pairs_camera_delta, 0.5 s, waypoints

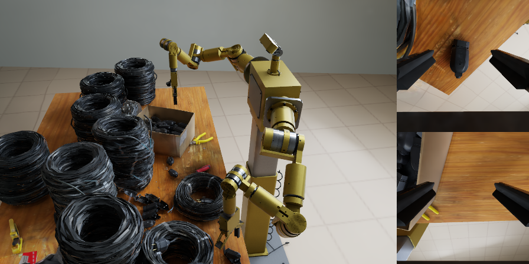R -152 -205 2313, 1 82 57, -7 -57 82, 91. L 136 488 1503, 7 77 63, 65 -51 56, 91. Camera 1326, 0 -83 -56

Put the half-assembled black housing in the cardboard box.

R: position x=+1 y=+1 z=-2 | L: position x=+6 y=+3 z=-4 rotation rx=+0.9 ry=+5.9 rz=+5.5
